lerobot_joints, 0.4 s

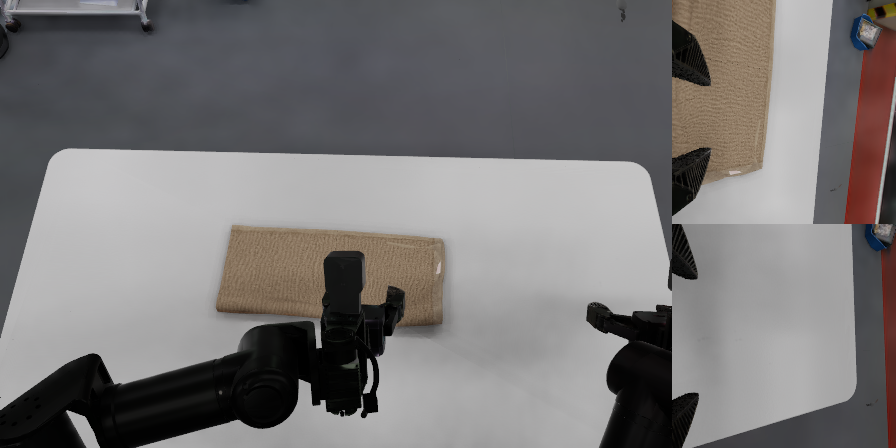R joints -20 -10 -21 -100 43 70 59, 524 -450 81, 63 1 -78, 0 -100 -1, 95. L joints -52 28 -73 -110 98 11 75, 502 -31 145, 70 -14 -70, -3 -98 17, 59. Camera 139 2 1080, 45 2 -89, 5 -100 0
{"right_j1.pos": -19.9, "right_j2.pos": -9.5, "right_j3.pos": -20.5, "right_j4.pos": -100.2, "right_j5.pos": 43.2, "right_j6.pos": 70.1, "right_j7.pos": 59.5, "right_grip.pos": 100, "left_j1.pos": -51.8, "left_j2.pos": 27.7, "left_j3.pos": -73.4, "left_j4.pos": -109.6, "left_j5.pos": 98.4, "left_j6.pos": 11.2, "left_j7.pos": 75.3, "left_grip.pos": 62}

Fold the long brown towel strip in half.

{"right_j1.pos": -19.9, "right_j2.pos": -9.5, "right_j3.pos": -20.5, "right_j4.pos": -100.2, "right_j5.pos": 43.2, "right_j6.pos": 70.1, "right_j7.pos": 59.5, "right_grip.pos": 100, "left_j1.pos": -52.6, "left_j2.pos": 33.0, "left_j3.pos": -73.0, "left_j4.pos": -116.4, "left_j5.pos": 100.3, "left_j6.pos": 13.4, "left_j7.pos": 79.6, "left_grip.pos": 63}
